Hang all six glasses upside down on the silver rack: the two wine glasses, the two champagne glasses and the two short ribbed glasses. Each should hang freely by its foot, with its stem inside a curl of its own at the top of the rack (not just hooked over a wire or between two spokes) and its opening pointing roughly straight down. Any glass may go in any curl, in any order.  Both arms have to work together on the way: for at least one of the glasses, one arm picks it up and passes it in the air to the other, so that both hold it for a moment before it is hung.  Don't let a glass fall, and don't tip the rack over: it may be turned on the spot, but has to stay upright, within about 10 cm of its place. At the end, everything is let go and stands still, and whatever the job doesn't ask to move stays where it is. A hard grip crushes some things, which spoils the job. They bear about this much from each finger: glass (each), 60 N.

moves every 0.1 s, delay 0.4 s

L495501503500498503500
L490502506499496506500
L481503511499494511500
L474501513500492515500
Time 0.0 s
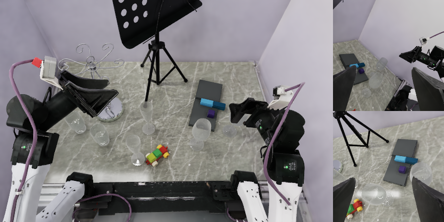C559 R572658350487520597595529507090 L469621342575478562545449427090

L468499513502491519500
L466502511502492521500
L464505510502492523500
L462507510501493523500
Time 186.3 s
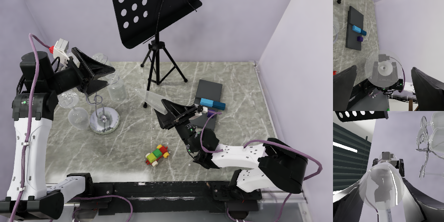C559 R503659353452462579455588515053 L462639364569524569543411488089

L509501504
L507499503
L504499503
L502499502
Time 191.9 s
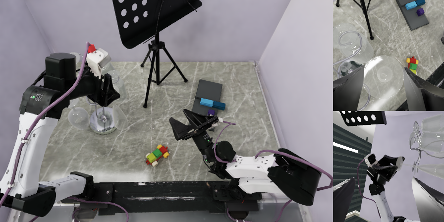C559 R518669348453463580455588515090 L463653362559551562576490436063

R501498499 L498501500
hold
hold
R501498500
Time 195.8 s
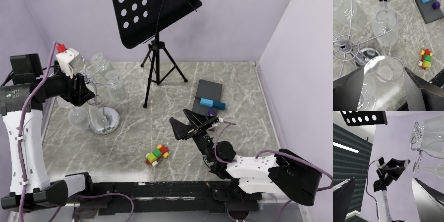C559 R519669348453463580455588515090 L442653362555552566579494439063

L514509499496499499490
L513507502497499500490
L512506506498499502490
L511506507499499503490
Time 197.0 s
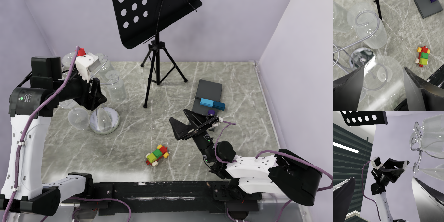C559 R519669348453463580455588515090 L452656360553557562577498436063

L500515509
L501515507
L501514506
L501514505
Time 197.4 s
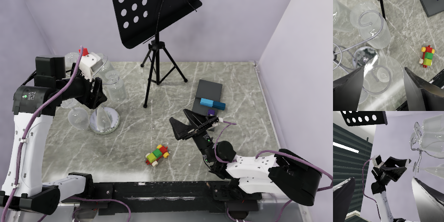C559 R519669348453462580455588515090 L451658362550559563578500438063

L500512503
L500507502502502501490
L501504502503502501490
L501503502503502501490
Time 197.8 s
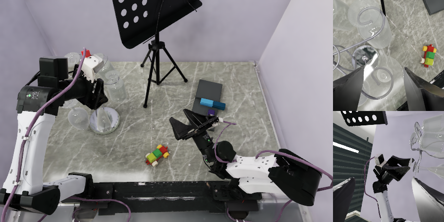C559 R519669348453462580455588515090 L451661363550561562578500438063

L501504503
L501504502
L501504502
L501504502
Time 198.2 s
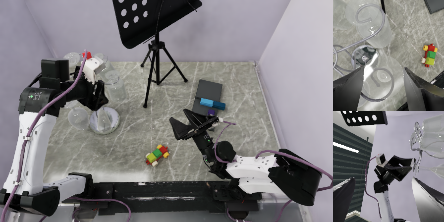C559 R519669348453462580455588515090 L451662363550561562578500438063

L501502501
hold
hold
hold
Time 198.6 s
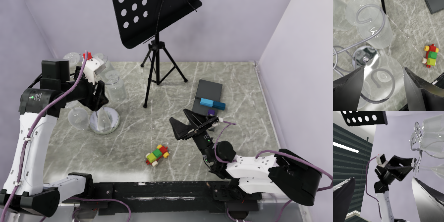C559 R519669348453462580455588515090 L451663363550560563578501437063

hold
hold
hold
L501500499499500499516
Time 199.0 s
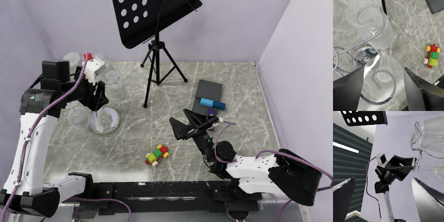C559 R519669348453462580455588515090 L451663364550560563577502437063

L501500499499500499516
L501500499499500499514
hold
hold
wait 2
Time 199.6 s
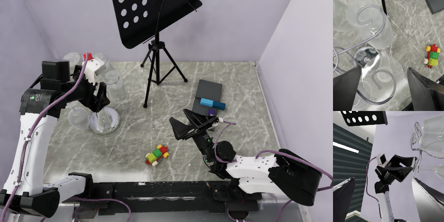C559 R519669348453462580455588515090 L451663364550560563577502437076

hold
hold
L499490498
L497479496
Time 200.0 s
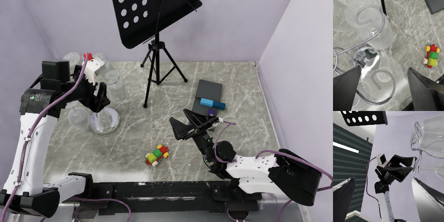C559 R519669348453462580455588515090 L451663363550559563577502436077

L496467492
L496461489
L500465475
L506469463495500501500
L509477459494500501513
L508481460494499502513
L501494475493496502510
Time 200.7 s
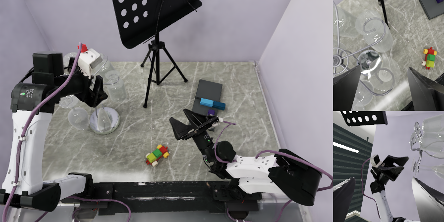C559 R519669348453462580455588515090 L451652363551556565577504436077

L496502486493495503500
L494507495494495503500
L495507499495496502500
L496503499497497502500
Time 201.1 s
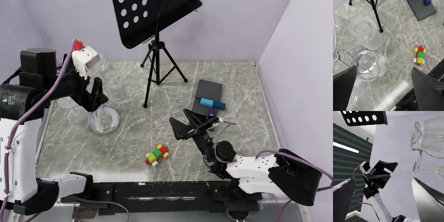C559 R519669348453462580455588515090 L455641352554555563574504433089

L496502500498497502500
L497501500499497502500
L498501500
hold
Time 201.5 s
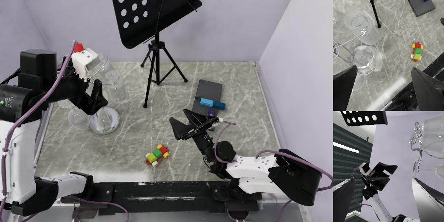C559 R519669348453462580455588515090 L455642350552558562576502435089

hold
hold
hold
hold
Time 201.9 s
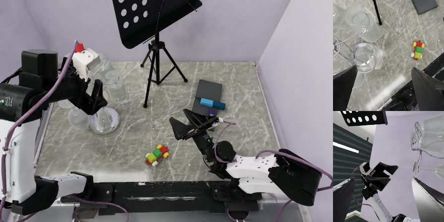C559 R519669348453462580455588515090 L454643350550560562577502437089

hold
hold
hold
hold
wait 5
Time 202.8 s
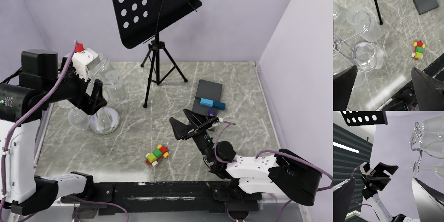C559 R519669348453462580455588515090 L453643350549560563578502437089

hold
hold
hold
hold
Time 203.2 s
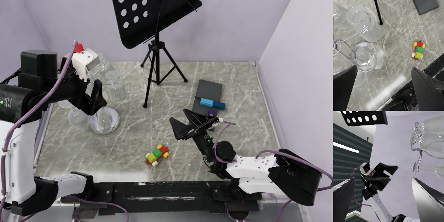C559 R519669348453462580455588515090 L453643350549560563578502437089

done
